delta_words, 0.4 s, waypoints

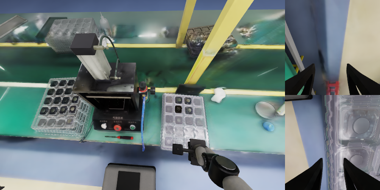R 208 639 -10, -2 100 1, 12 -1 99, 31. L -564 505 -156, -25 97 2, -6 1 -100, 47. Camera 671, -5 90 43, 100 5 0

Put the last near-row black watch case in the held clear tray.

R up 50 near 10 tipaway 0 open 1 L left 1 tipaway 0 close 1
